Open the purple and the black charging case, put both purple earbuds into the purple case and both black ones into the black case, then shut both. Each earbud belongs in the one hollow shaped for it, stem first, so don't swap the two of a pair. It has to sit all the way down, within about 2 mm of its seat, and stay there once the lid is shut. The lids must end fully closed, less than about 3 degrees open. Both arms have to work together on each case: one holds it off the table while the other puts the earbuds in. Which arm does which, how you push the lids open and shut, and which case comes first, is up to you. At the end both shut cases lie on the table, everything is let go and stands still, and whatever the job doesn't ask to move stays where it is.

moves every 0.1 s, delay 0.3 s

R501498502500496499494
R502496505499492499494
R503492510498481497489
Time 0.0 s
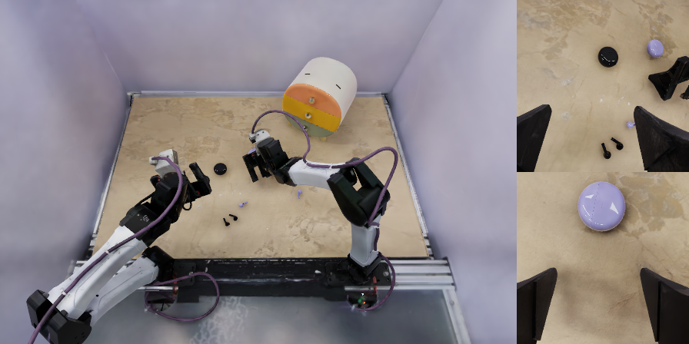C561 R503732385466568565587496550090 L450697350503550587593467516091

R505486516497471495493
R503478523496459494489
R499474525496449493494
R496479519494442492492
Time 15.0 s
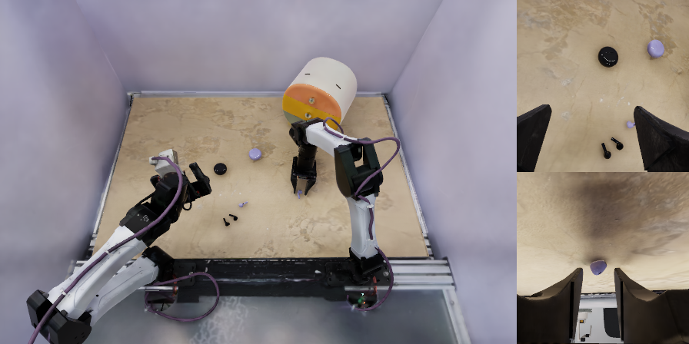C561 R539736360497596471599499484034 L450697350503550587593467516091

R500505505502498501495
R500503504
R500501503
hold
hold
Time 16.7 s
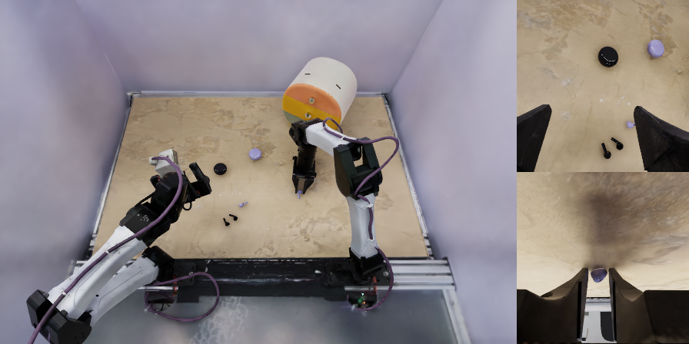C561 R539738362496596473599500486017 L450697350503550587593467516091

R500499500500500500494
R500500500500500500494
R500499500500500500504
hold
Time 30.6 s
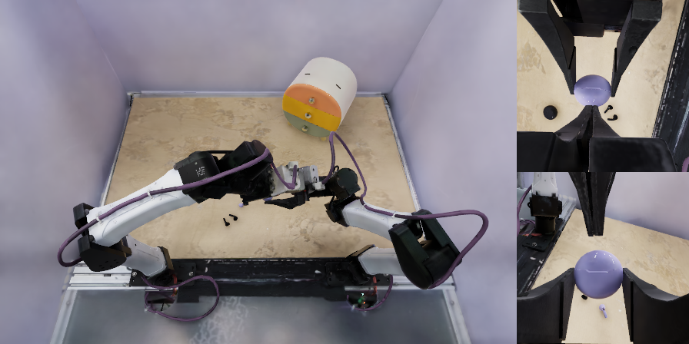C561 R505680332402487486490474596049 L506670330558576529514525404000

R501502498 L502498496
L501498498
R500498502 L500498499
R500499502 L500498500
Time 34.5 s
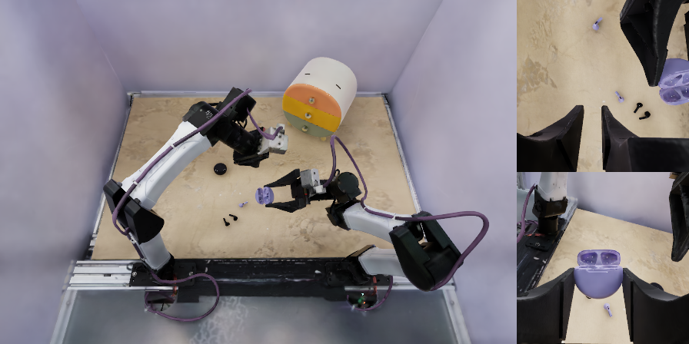C561 R506681331402487487490476597049 L504684358563577493484504401025

L539563514487525471500
L537560509489522473500
L535556504490519474500
L528542495492514479500
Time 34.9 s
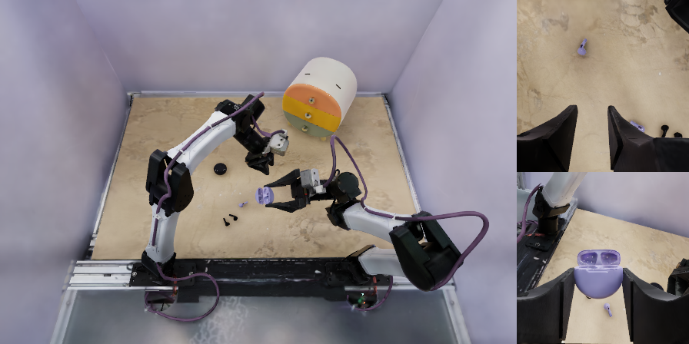C561 R506681331402487487490476597049 L515706364569562463457495410034

L523529489493509483500
L516515486493505489500
L516507485495503491500
L511506485494502494500
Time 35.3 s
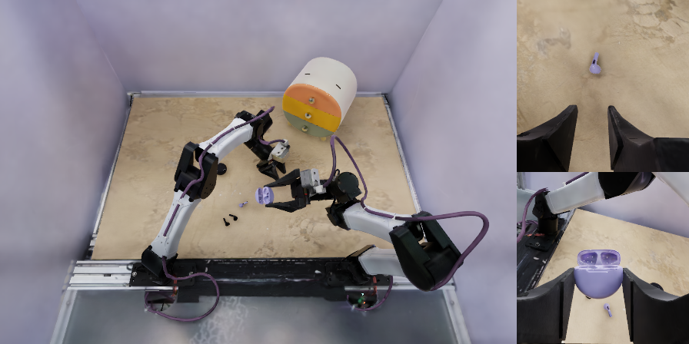C561 R506681331402487487490476597049 L523724368572548450443499418034

L506508487493501497500
L501505490492500498500
L499504492492499498500
L498504491491499499500
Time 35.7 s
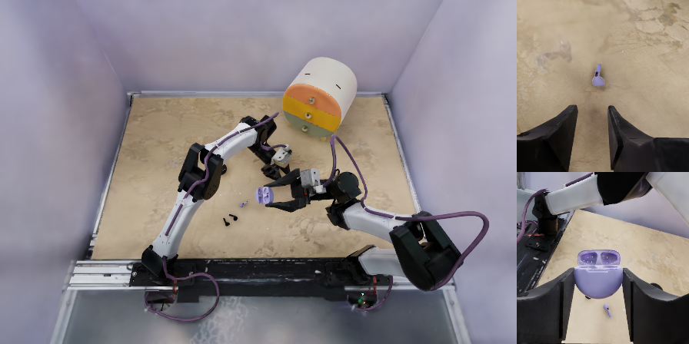C561 R506681331402487487490476596049 L528726366573544448440505420034

L498504491491499499500
L497504492492499500500
L497504494493499501500
L497504496495499501500
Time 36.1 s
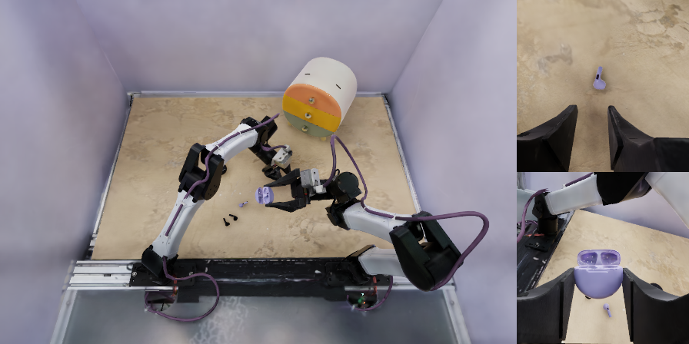C561 R506681331402487487490476596049 L529726366574543447440506420034

L497504497497499501500
L497502498
hold
L500497503
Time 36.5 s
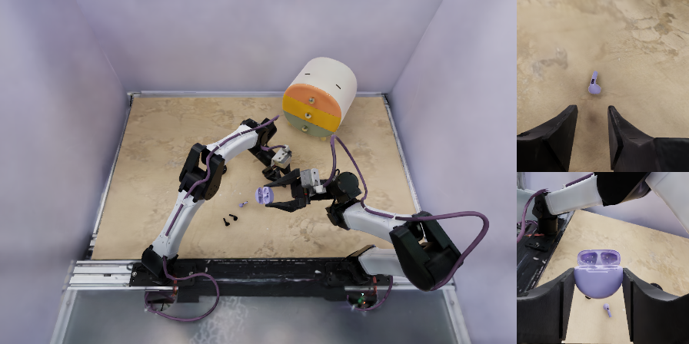C561 R506681331402487487490476596049 L529727364574539446440502420034

L501496503
L501496503
L501496503
L501496503
L501496503
L501496502
L501497502
L501497502
L501497502
L500497501
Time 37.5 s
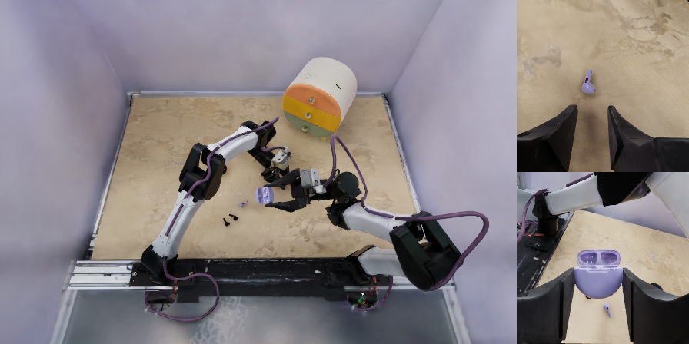C561 R506681331402487487490476596049 L528728363574538445441499420034

L500497501
L500497501
L504500499
L508503498501501500500
L513506496
L517510493500502501500
L518513490
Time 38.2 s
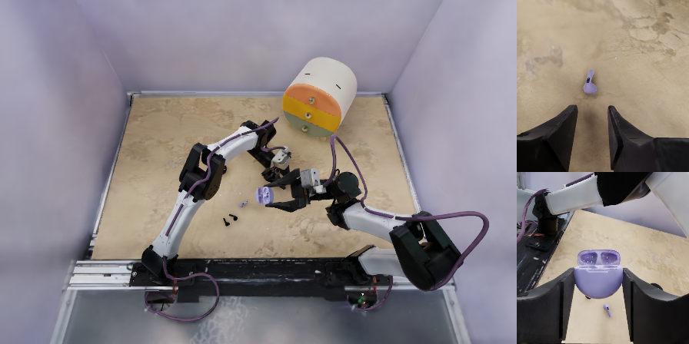C561 R506681331402487487490476596049 L528728364574539446441501419034

L517516489
L513521490498501502500
L510524491497501503500
L507527491496500504500
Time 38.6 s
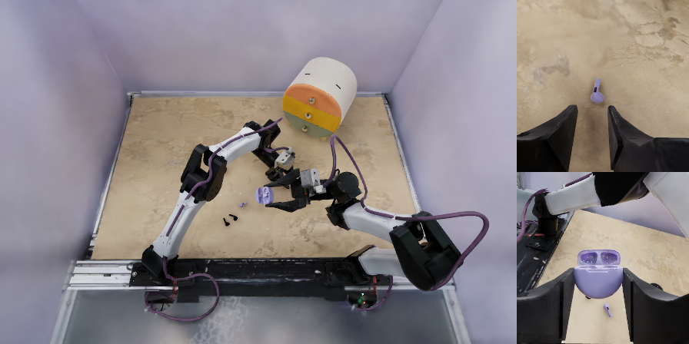C561 R506681331402487487490476596049 L532727363574539445440504420034

L505528489496500504500
L503528489495501505500
L501527490495501505500
L500523492496501504500
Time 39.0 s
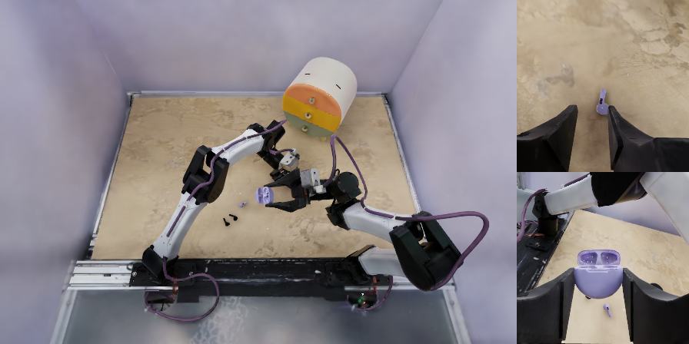C561 R506681331402487487490476596049 L536728362575538446440506421034

L500522493496500504500
L500522493496500504500
L499522493496500504496
L498521492496501504500
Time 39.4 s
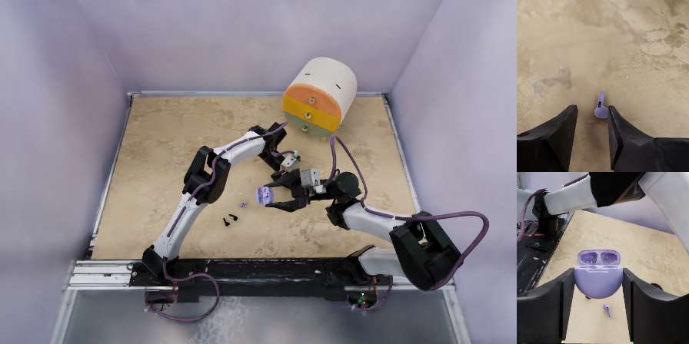C561 R506681331402487487490476596049 L536729361575538445439505421034

L498519493496501504500
L498511496498500503500
L499502499
L499499501
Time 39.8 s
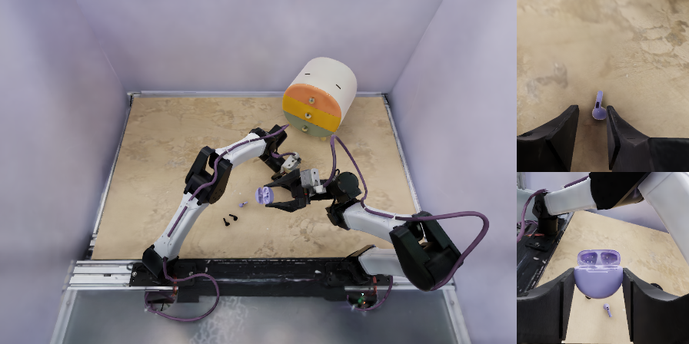C561 R506681331402487487490476596049 L537733360574538444439502421031

L499498500
L498498501
L498499501
hold
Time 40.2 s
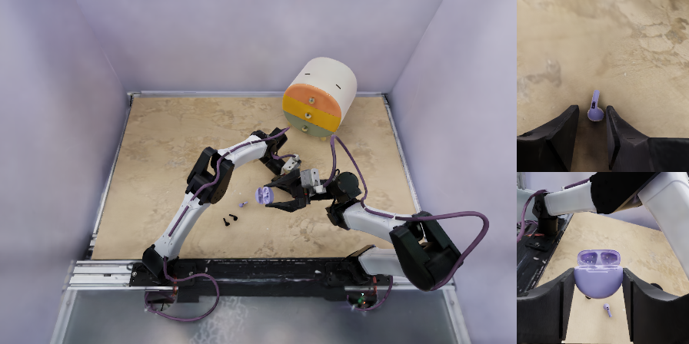C561 R506681331402487487490476596049 L537735360573538444439500421030

L499499501
L499499501501500501494
L498499501501500501494
L499499501502500501488
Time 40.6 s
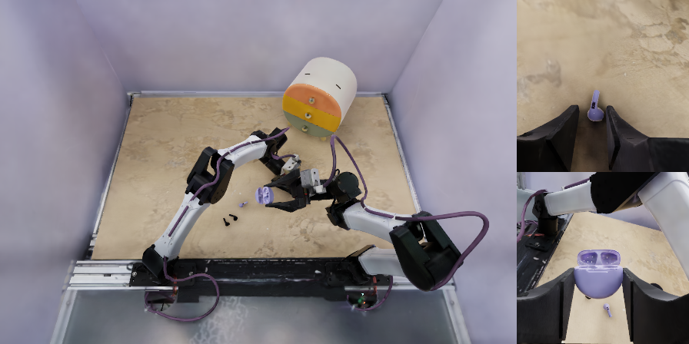C561 R506681331402487487490476596049 L537735360574538444439500421030

L499499501501500501488
L499499501501500500488
L500499501501500500491
L500499501501500500491
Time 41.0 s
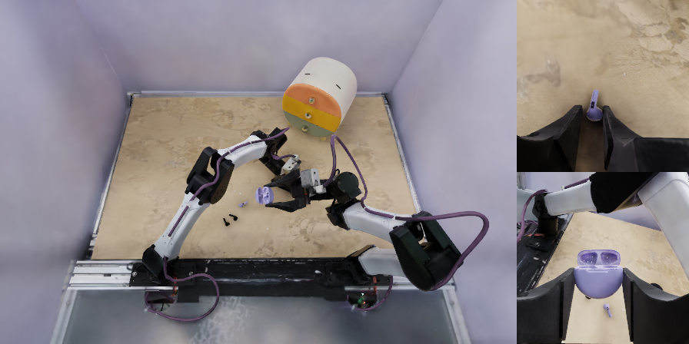C561 R506681331402487487490476596049 L537735360573538444439500421020

L500499501501500500495
L500499501501500500495
L500499501501500500495
L500499501501500500504
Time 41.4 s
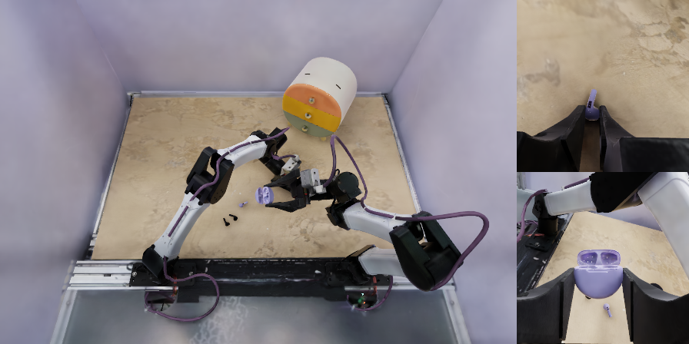C561 R506681331402487487490476596049 L536735359573538444439500421016

hold
hold
hold
hold
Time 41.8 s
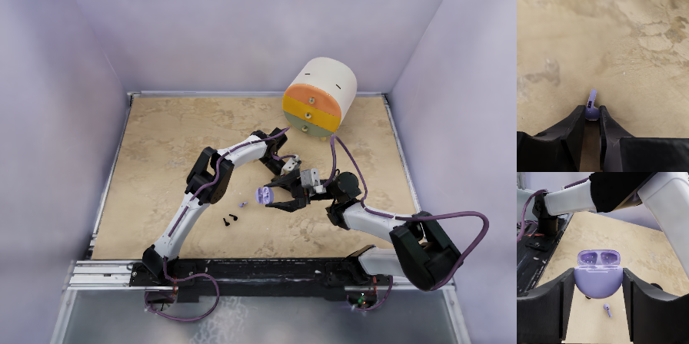C561 R506681331402487487490476596049 L536735359573539444439500421016

L497492502499499499500
L494485503
L483469502496496497500
L474453500493494495500
L462432498489491492500
L458415501488488489500
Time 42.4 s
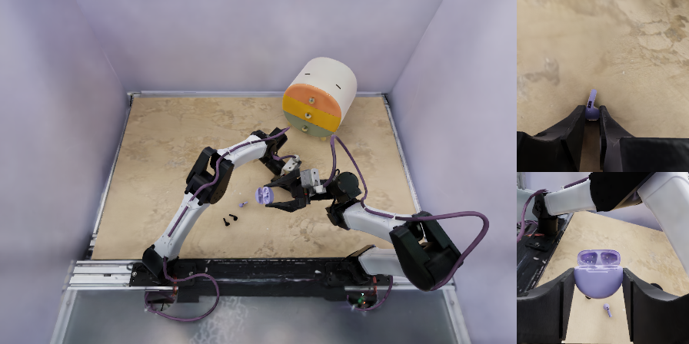C561 R506681331402487487490476596049 L535735359572541444439499421016

L455407497485485488500
L455407491481484488500
L456411484479483490500
L457414482478482492500
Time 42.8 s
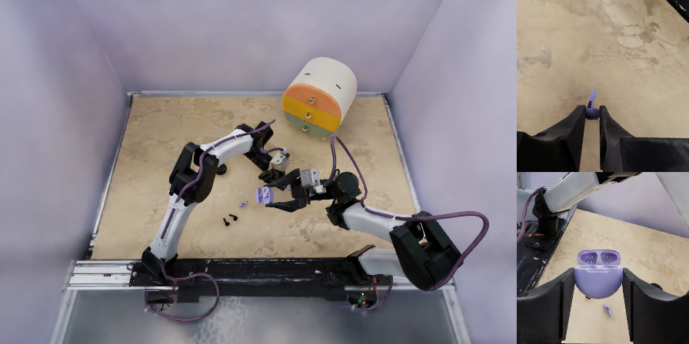C561 R506681331402487487490476596049 L521719359578538451448495415016

L457416477478480496500
L459415477480479499500
L462417470482475505500
L464422466484472511500
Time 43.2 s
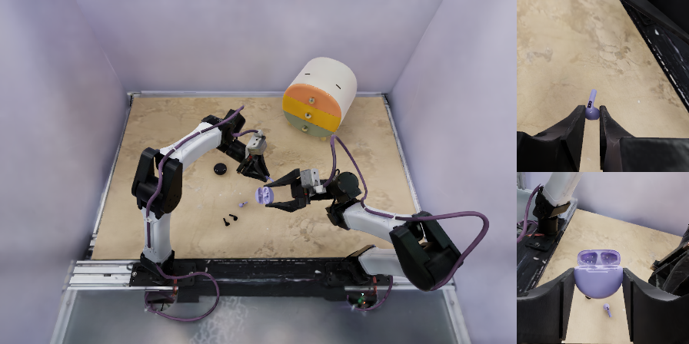C561 R506681331402487487490476596049 L505697354587532463466483407016

L473438458488467522500
L481449455491464529500
L494471457495462533500
L505484462500462534500
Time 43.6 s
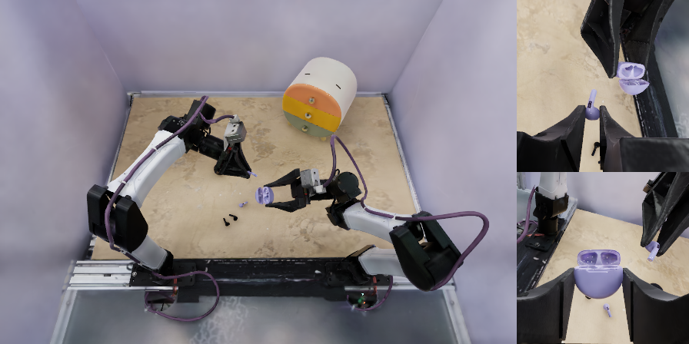C561 R506681331402487487490476596049 L492672344591539484494476403016

L510500475504462532500
L513508487508462530500
L514513500511465524500
L518514508512469520500
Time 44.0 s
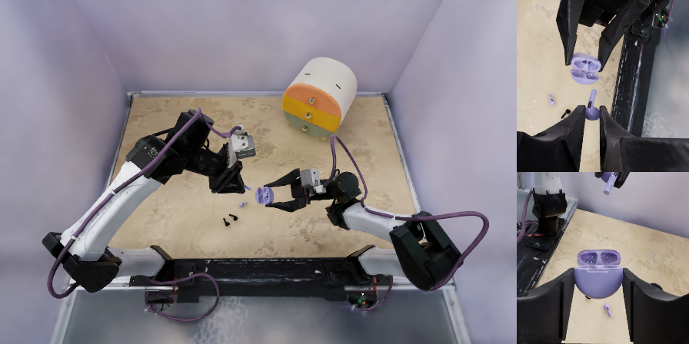C561 R506681331402487487490476596049 L494663325575566507525483405016

L516514518509475512500
L516510523506482505500
L515505523504488499500
L517503519502493496500
